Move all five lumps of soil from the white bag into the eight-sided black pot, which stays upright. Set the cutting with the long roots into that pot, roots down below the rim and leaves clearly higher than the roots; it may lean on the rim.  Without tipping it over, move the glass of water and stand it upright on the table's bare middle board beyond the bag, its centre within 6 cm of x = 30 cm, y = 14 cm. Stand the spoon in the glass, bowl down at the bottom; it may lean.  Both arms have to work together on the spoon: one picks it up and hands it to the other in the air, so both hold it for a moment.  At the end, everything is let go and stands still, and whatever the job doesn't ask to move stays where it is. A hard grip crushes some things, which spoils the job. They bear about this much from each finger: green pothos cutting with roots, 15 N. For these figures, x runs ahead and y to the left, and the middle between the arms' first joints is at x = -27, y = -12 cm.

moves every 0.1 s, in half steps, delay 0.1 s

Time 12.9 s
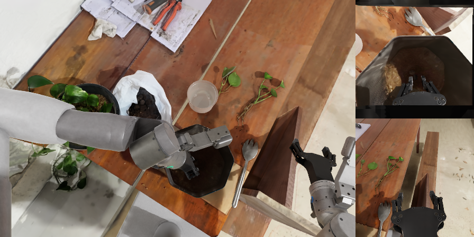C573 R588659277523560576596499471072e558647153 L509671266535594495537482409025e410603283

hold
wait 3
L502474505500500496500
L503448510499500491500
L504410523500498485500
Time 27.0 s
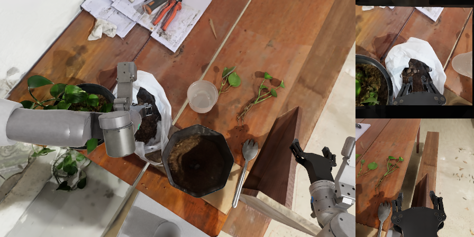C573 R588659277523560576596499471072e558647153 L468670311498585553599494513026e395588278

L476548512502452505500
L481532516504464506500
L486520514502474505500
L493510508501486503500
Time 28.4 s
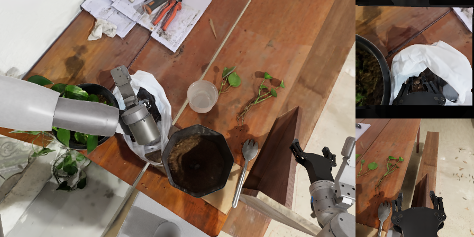C573 R588659277523560576596499471072e558647153 L463684317480584551591496542015e407589285

L498506499500500500486
L498502499500500500486e494510498
L499502497498500499486
L499504497
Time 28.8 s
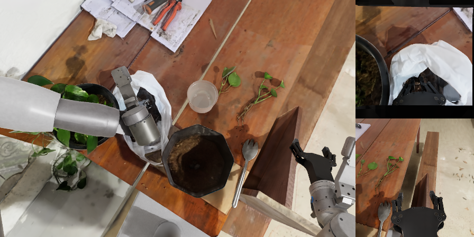C573 R588659277523560576596499471072e558647153 L463684317480584551591496542015e407589285

hold
hold
hold
L500484500
L504468501
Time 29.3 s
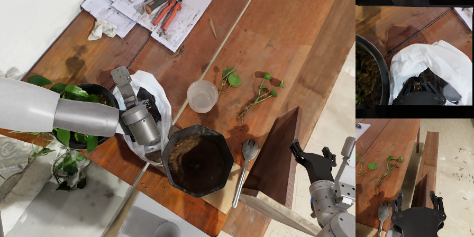C573 R588659277523560576596499471072e558647153 L462684316480584550591497542015e406588284

L516438487500510500490
L526418472501520498490
L532432474500536496490
L526456482500548496490
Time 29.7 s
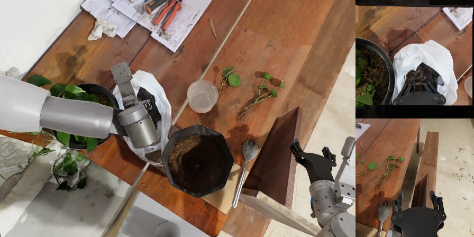C573 R588659277523560576596499471072e558647153 L467671312488585552596497528015e402583283

L522470483498550495490
L523470481498550495490
L524464482498550495490
L528462479498550495490
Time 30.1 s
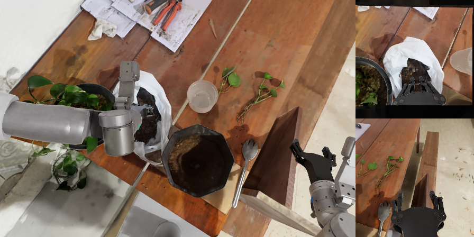C573 R588659277523560576596499471072e558647153 L472666308510586550599494490015e392580276

L536456480498550493490e452504459
L541452478497550492490e459506462
L544448476496550490490
L545444479497550490490
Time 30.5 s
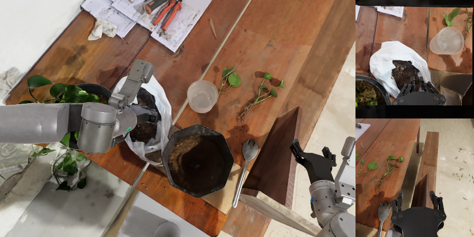C573 R588659277523560576596499471072e558647153 L481658302532587537588487454015e384579270

L544444481498550493490
L545444484497548492490
L552448473497548492490
L556452462496550494490
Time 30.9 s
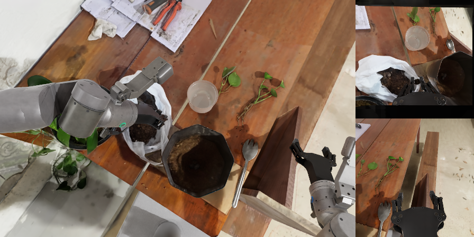C573 R588659277523560576596499471072e558647153 L491648295548586518564480426015e384577270

L570466431494546498490
L581476414493538502490e567494554
L577516404493534508490e585504562
L568550411496528511490
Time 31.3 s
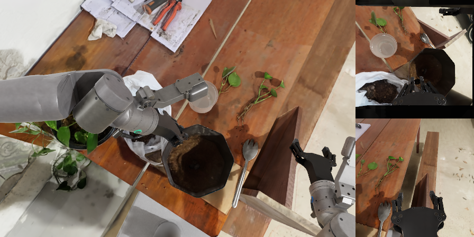C573 R588659277523560576596499471072e558647153 L506645278549587499541476412015e395576278

L534592440497516518490
L509620471502508522490
L496608488503502519490
L496582488501502513490e535548514
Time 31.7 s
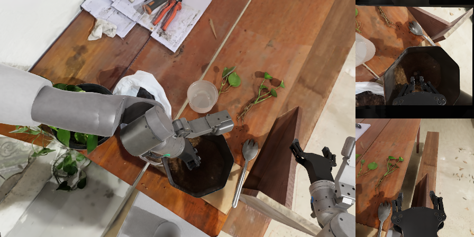C573 R588659277523560576596499471072e558647153 L510665270537593495536481409015e410579286

L497542497500500506514e513534505
L501512496499500502512
L503496503503500499509
L503496503
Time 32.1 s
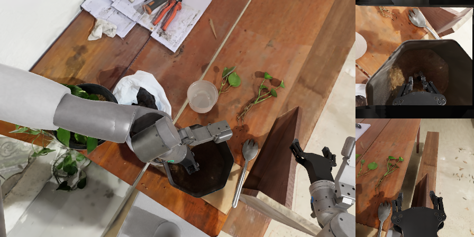C573 R588659277523560576596499471072e558647153 L509671269534594495537482409025e414584287

L503496503
L502496505
hold
hold
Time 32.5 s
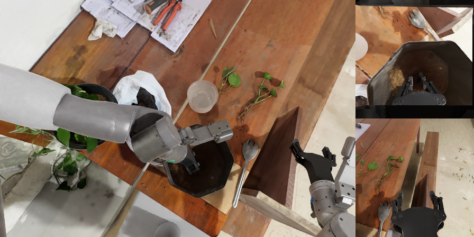C573 R588659277523560576596499471072e558647153 L510671269535594496537482409026e414584287

hold
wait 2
L502470501498500495500
L503440503497500490500
L505398515498498482500
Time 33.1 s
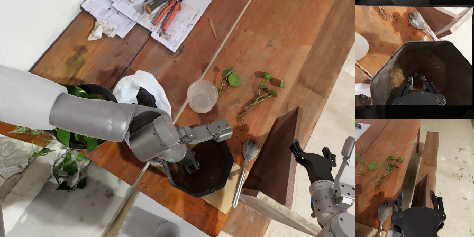C573 R588659277523560576596499471072e558647153 L510665269537593495536480409026e409582286

L503372519498496478500
L475392557504486480500
L448424589508478484500e401504441
L424472605511466489500e405522435
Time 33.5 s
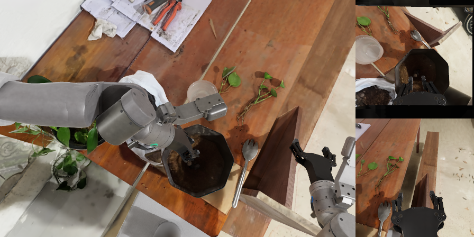C573 R588659277523560576596499471072e558647153 L504644280549587500541477412026e395578278

L416506604511460494500
L416540583510454502500
L422558566509450506500
L428572545508450507500
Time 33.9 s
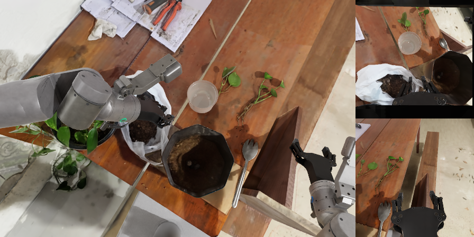C573 R588659277523560576596499471072e558647153 L490648298548585522564483425026e382581268

L431576537507448509500
L440580526506450511500
L447582526506450511500
L460584519505452509500e534538533
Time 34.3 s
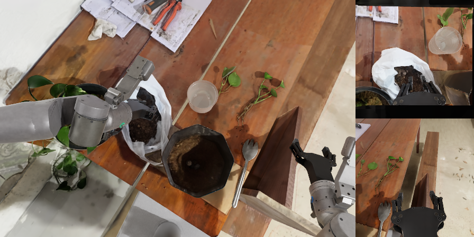C573 R588659277523560576596499471072e558647153 L475664308527585546591493459026e383586268

L465586518505452509500e545548537
L479570509502462507500
L487552506502474507500
L494526504501488503500
